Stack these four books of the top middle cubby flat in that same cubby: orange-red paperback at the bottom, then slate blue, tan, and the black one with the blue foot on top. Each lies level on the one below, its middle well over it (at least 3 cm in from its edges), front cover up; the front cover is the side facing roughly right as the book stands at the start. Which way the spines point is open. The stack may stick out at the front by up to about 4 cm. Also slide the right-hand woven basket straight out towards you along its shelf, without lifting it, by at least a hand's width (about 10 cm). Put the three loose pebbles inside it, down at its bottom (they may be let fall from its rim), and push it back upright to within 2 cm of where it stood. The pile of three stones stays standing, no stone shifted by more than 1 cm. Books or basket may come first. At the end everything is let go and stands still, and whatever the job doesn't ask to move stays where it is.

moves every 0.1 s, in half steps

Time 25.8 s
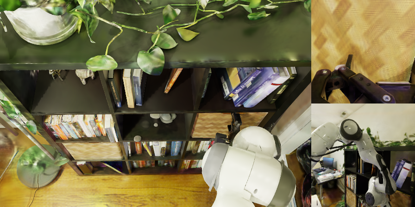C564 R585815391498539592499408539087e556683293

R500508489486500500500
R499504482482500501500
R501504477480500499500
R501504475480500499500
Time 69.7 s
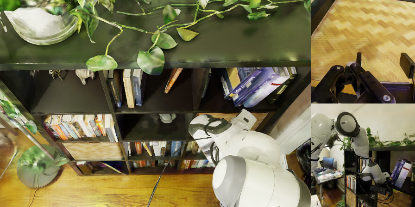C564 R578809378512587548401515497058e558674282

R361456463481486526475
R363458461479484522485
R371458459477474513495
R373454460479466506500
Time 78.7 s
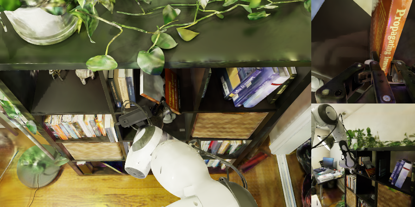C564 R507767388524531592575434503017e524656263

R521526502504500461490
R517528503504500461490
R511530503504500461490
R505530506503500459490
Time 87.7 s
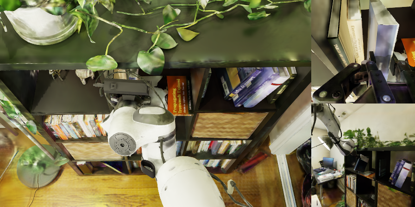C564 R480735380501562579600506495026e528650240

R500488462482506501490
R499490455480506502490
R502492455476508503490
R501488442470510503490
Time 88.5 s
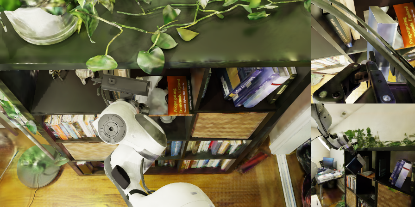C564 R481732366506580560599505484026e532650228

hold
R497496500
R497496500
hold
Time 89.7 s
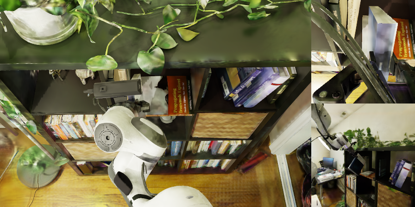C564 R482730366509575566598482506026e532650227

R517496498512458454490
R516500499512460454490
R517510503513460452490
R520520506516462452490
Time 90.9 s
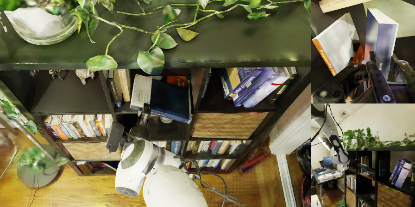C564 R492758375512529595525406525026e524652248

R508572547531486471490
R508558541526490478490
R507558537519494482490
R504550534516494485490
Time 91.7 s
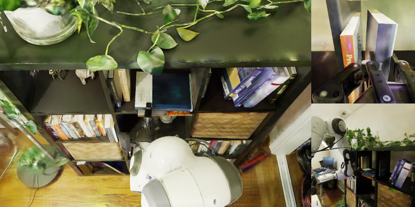C564 R494778387505506600504400505026e520666280

R501522501503498497490e477516516
R500520500
R503512500
R504506499
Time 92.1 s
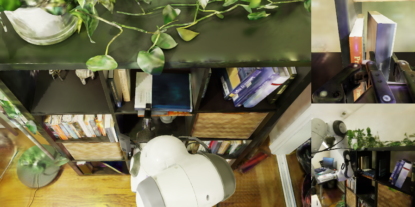C564 R493780387504504600504400504026e517668282

R504504499
R506504497
R506504497
R506504497
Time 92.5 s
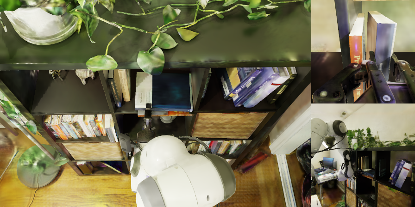C564 R494780387504504600504400504026e517668282

R503502497
hold
hold
R500492503492500500515
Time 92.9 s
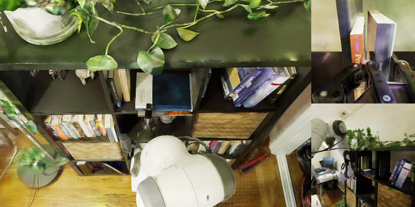C564 R494780387505505600503400505026e518667281

R500484506483500499515
R500486506469500499515
R500492506465500497510
R499502493463500499500
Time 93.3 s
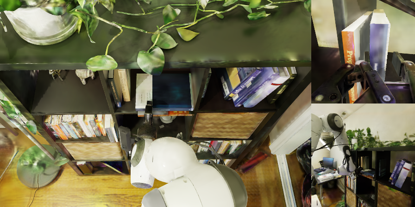C564 R494779388505525597503403525041e521661273

R496500484463500499500
R498498466476500498500
R497492459489500500500
R484480463501506524495
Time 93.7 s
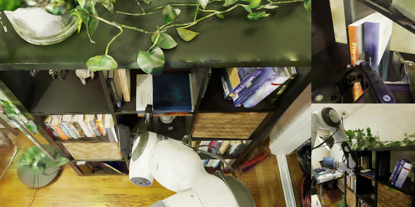C564 R494778382505539592507408539041e523658266

R468460478504512548495
R456442494508514564500
R458446496506518571500
R456446497509518574500
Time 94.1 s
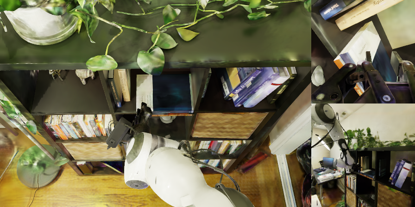C564 R486767380499534594554421530036e523654258

R456446497509518574500
R458446499509520574500
R456446497509520574500
R455444498507520572500
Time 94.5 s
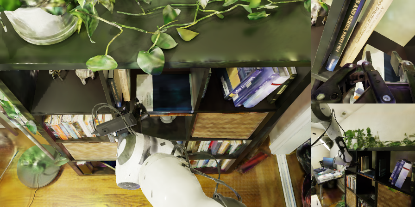C564 R477755380497526596591462514036e522653253

R456444497507518572500
R463454499507514557500
R470464498506510541500
R485486498501506521500
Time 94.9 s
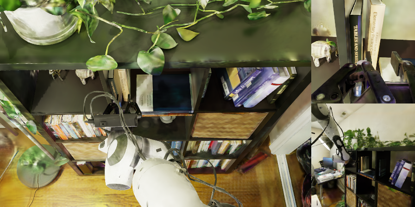C564 R471746380497520598600499503036e522652250

R493496498
R500504497
R500504497
R499504499
R499504499
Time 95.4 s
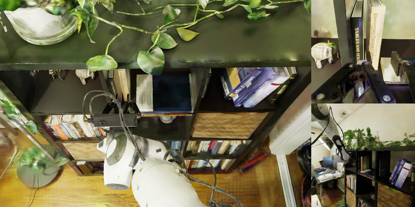C564 R471746380497521598600500503036e522652250

hold
hold
R499506528500490500500
R499512555500480500500
R503514577499480501500
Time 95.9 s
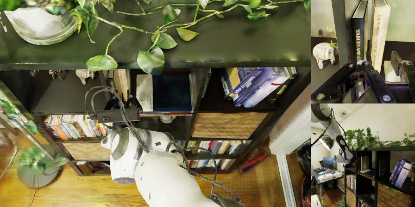C564 R471747387490521597599500511036e522653254

R500510574499486501500
R490500553501492501500
R497502544500496503500
R513502534498504510500
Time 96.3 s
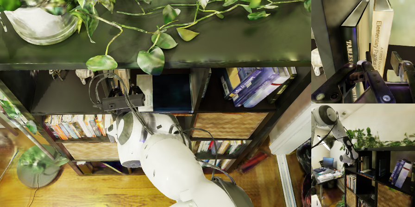C564 R471748398485521597599502514036e522656263

R520500528498506515500
R528500521498514518500
R528502521499520520500
R514502515500514511463
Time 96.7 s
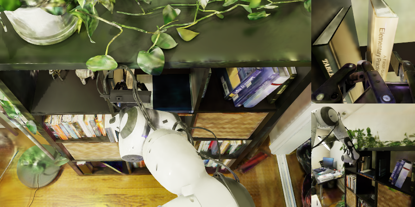C564 R477748402493520598599515504035e523657265

R501504504500504503463
R497500500500500500465
R497498500500500500472
R497498500500500500472
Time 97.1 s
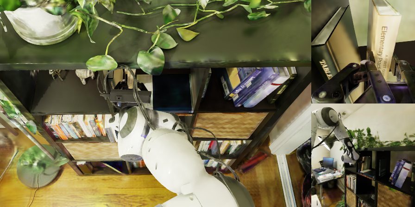C564 R477748402494521598599515503028e522658266

R497498500500500500472
hold
hold
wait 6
R501488480492500500490
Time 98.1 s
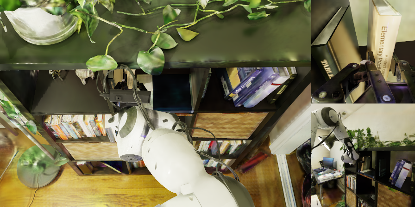C564 R476748402494522597599515503028e523657264

R503476459483498497490
R506464442475498496490
R510464444473500498490
R512472454472502496490
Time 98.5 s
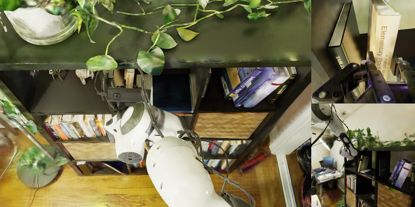C564 R476742392492538592599515502028e525653254

R507474458469502496490
R509476454469504496490
R510480455472506496490
R510488469482504495490
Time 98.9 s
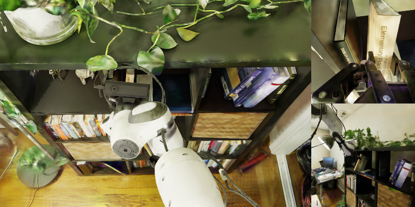C564 R477737383495556583599513497028e526651245

R507490469483504497490
R505492476486502500490
R508488465482504498490
R507490472485504498490
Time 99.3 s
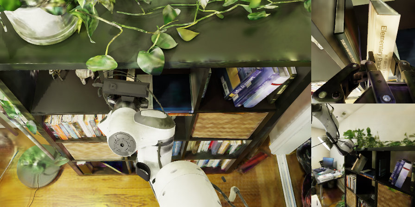C564 R477736378497563577599512494028e527650239

R507486461479506498490
R506484448475508499490
R508478438472508499490
R506476439475508499490
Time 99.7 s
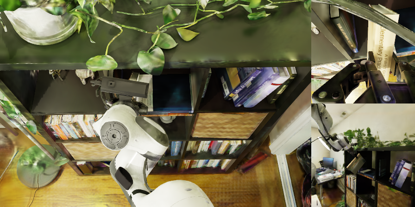C564 R478733368501576565599510487028e530650230

R507488469486504500490
R504496493
R503500506
R503500506
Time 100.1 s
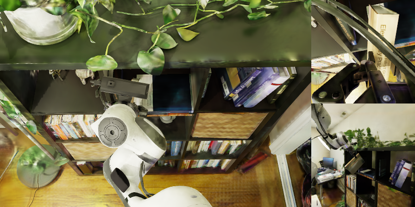C564 R478732364502580560598509484028e532650227

R504496504
R504496504
R503498503
hold
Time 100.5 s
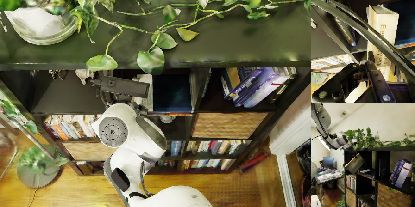C564 R479731364503580561598509484028e532650227

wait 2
R507494499505486485490
R513490499510472469490
R520486498513464458490
R521484497513460455490
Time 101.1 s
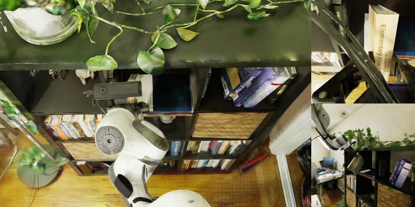C564 R481729364507574567599485506028e533650225

R521486497514460454490
R520486498514460454490
R523496501517462451490
R522500506517462451490
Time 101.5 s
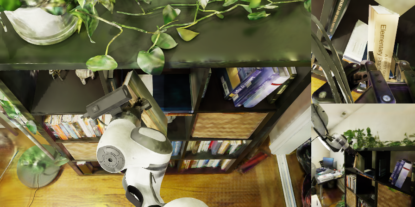C564 R485727365510563577582451530028e533650221

R522518512522466450490
R521528516522468450490
R518546522524474456490
R511538520518484472490
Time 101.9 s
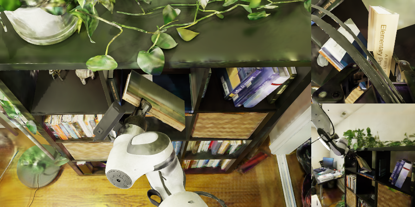C564 R489735367511548587553424536028e529650225

R510546526524484470490
R505526520518488475490
R509552527524486475490
R511566536527484467490
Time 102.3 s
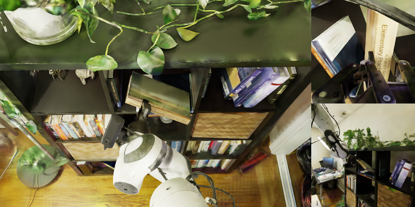C564 R491745372510534594533410529028e526650236

R513584546534482466490
R507588546529486470490
R507560543528488477490
R506548538525492482490
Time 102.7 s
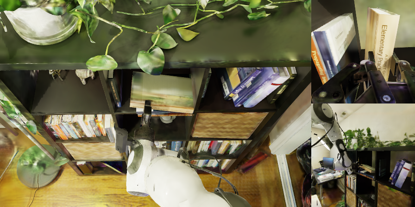C564 R493760380505516599513402515028e523654257

R506546533517494486490
R506544533516494488490
R505532523512494492490
R504520513509496495490
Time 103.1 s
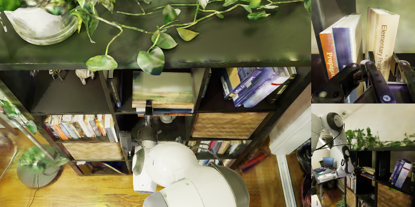C564 R494771386501506600505400506028e521661273

R501514504
R499518501503498497490
R500514500
R503508500
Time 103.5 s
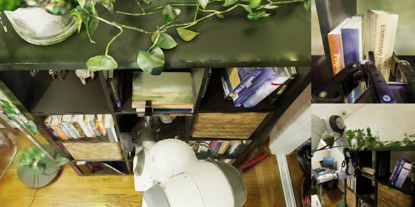C564 R493773387500504600503400504028e521663276

R504502499
R504502499
R503502497
R503502497
R503502497
R503500497
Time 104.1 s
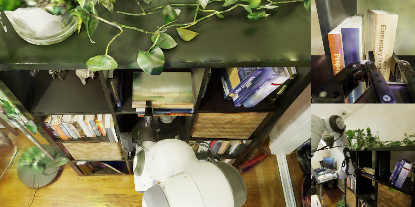C564 R493774387500504600503400504028e521663276

R503492500492502500515
R503484506483502499515
R501486507469500499515
R498494507462498497509
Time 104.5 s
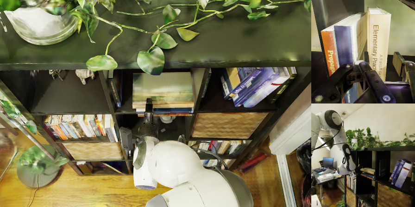C564 R494772387501520598503402520043e523659269

R499502493460498499500
R498500483465500497500
R497498465479500501500
R496494455491502503500
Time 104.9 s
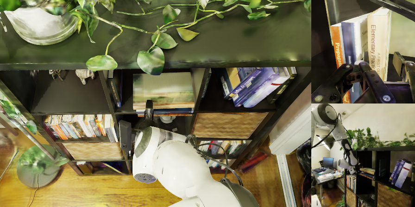C564 R494772383501539592504408539043e524656262

R486482464503510533516
R474470478506520560516
R465462492511526577514
R466462490513530587500
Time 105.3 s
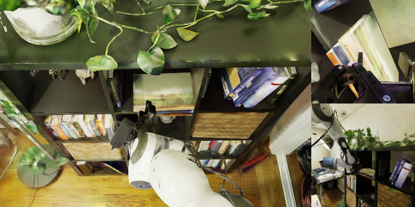C564 R490765380500533594553420528059e524653256

R464460487512532590500
R465458489511530591500
R466456493510530592500
R462458494508526591500
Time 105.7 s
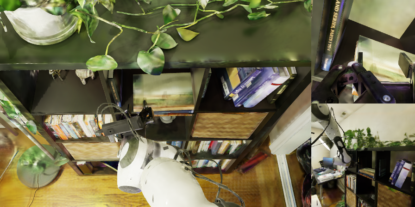C564 R483755378502526597596473505059e523652251

R462458497504522592500
R460456501504518595500
R463456504502514596500
R462458506502510596500
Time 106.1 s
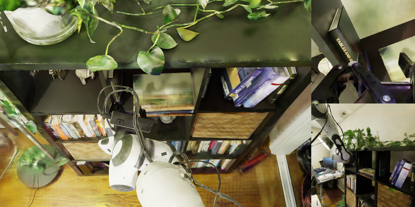C564 R475746379498523597589544491059e523651246

R460458507502508593500
R464458509502508593500
R469468505502506572500
R474478502501502554500
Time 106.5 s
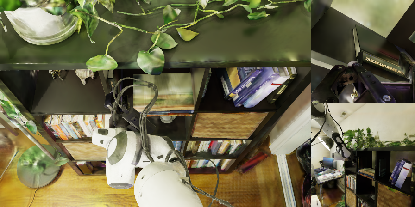C564 R469738380493518598551585488059e523651245

R487490501499502525500
R493498501
R500504500
R499504499
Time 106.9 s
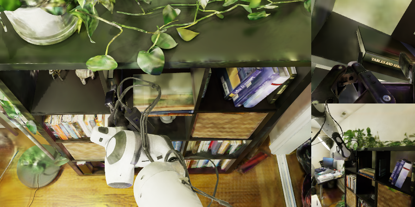C564 R468736381492517598540591488059e523651244

R497504500
R497504500
R497504500
hold
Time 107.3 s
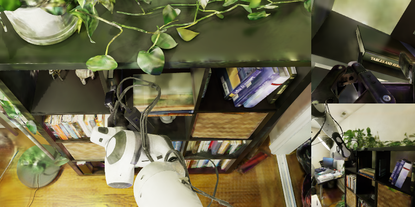C564 R467737380492518598541591487059e523651245

hold
hold
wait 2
R498502518
R496502539
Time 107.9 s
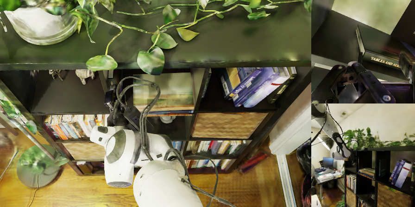C564 R467737382492517598541591487059e523651247

R495504559
R495504562
R494508549
R496514539
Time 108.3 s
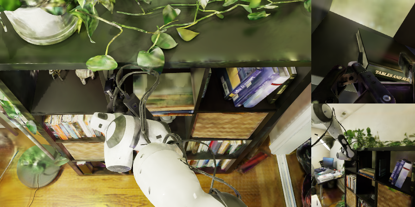C564 R466738393492518598541590487059e521654256

R499516520
R501510507
R502506496
R503508497
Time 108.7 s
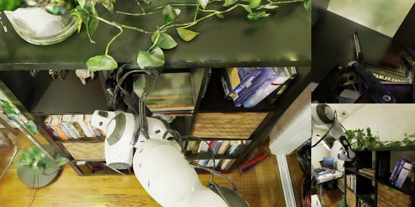C564 R466740395492517598541590487059e521655259

R510508496
R516508496
R530508497
R538510497
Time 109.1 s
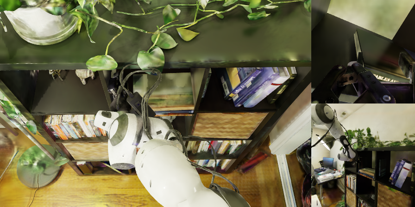C564 R468740396492517598541591488059e521655258

R541510497
R538508497
R523500495
R510492496
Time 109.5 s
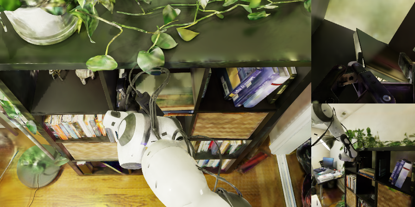C564 R476740395492518598541590487059e523654256

R496492496500496494500
R496494498502496485500
R489506500503492456500
R479512501504490434500
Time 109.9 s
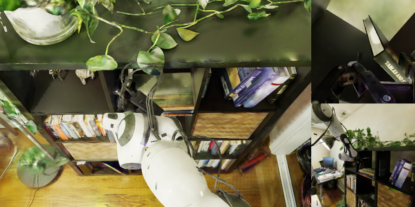C564 R475740395491518598556583490059e523654256

R482528501503490424483
R490540501504490419483
R499538501502490432477
R497530503502492446488
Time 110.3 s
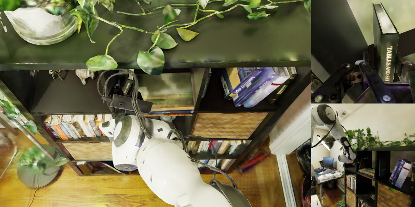C564 R472747395493520598593536499039e521655261

R500514503501496469486
R504508504502500487493
R504502502502500496465
R501500499500498500471
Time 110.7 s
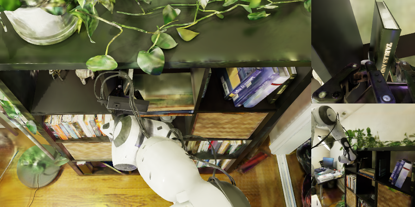C564 R473749396494520598596527500028e521656262

R499498499500498500471
R499498499500500500477
R499498499500500500477
R499498499500500500477
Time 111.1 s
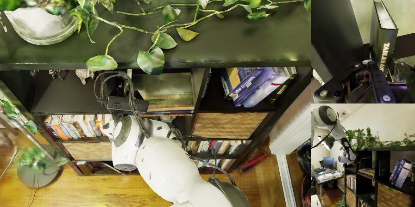C564 R473749396494520598596527500023e521656262

hold
hold
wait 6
R503484486489498500490
R505470473477496496490
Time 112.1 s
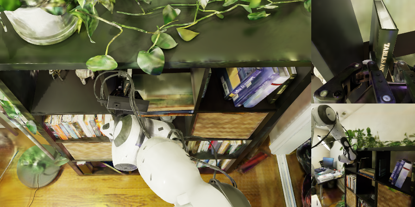C564 R473748394493525597596526500023e522655260

R507456463469496496490
R507460466472500496490
R505472468472502496490
R504472463470502495490
